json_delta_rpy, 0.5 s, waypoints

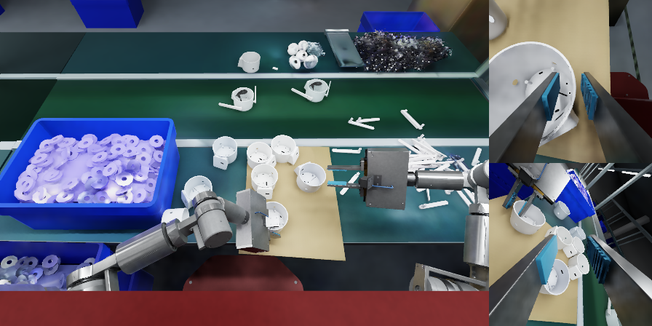R 363 -239 186, 24 91 -35, 69 9 71, 36. L 257 -94 46, 5 -57 -82, -100 -2 -4, 26. Base. Head 0 58. Camera 59 1 735, 53 0 -85, 0 -100 1

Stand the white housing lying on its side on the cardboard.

{"right": {"position": {"x": 0.4, "y": 0.8, "z": 1.3}, "rotation": {"roll": 0.0, "pitch": 0.1, "yaw": 0.0}, "grip": 0.49}, "left": {"position": {"x": 0.6, "y": 9.9, "z": 32.3}, "rotation": {"roll": 0.3, "pitch": 0.0, "yaw": -0.1}, "grip": 0.35}, "head": {"pan": 0.0, "tilt": -0.1}}
